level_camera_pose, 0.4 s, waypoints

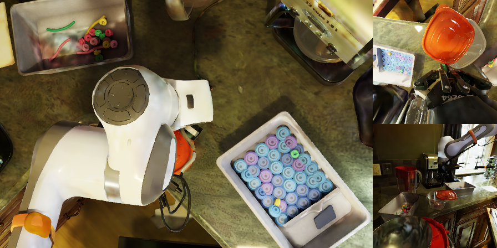R -150 857 65, 2 100 1, -78 1 62, 13. Camera 999, -15 99 5, 99 16 0
R463714266502600501422501562013

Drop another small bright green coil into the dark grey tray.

R428714294500600499423501564000
